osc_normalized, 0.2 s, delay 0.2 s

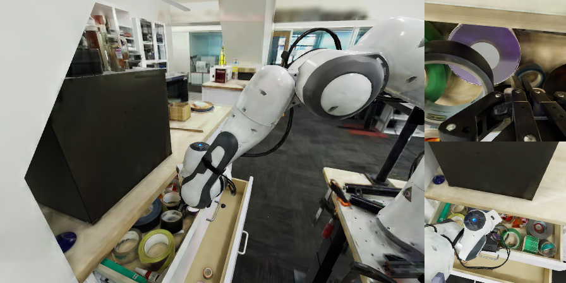R 694 5 -133, 25 0 -97, -5 100 -2, 5. Camera 420 471 469, 27 -85 -45, -95 -32 3

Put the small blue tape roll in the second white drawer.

[-0.002, -0.002, 0.028, 0.000, 0.000, 0.000, 1.00]
